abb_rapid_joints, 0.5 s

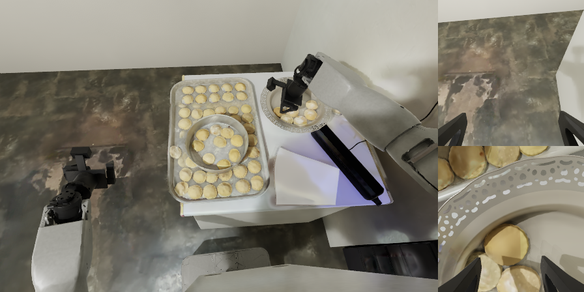R joints -42 -38 50 67 15 -36 70, 675 -272 116, 6 18 -98, 94 -35 0, 56. L joints -23 17 14 -112 8 38 9, 477 414 145, 80 7 -60, -2 -99 -13, 89. Torso joints -137. Base. Head -6 63. Camera 166 52 814, 45 -6 -89, -11 -99 1
T_ROB_R: MoveAbsJ [-41.9,-37.6,50.5,66.5,14.8,-35.7,69.7], vmax, fine, tool0;
T_ROB_R: g_MoveTo 56.1;
T_ROB_L: MoveAbsJ [-23.3,17.4,14.3,-111.9,8.1,37.7,9.3], vmax, fine, tool0;
T_ROB_L: g_MoveTo 89.0;
Set_torso [-136.9];
Set_base [0.0,0.0,0.0];
Set_head [-5.6,63.4];

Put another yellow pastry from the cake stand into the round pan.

T_ROB_R: MoveAbsJ [-41.6,-37.0,50.5,65.6,14.5,-35.1,69.3], vmax, fine, tool0;
T_ROB_R: g_MoveTo 56.4;
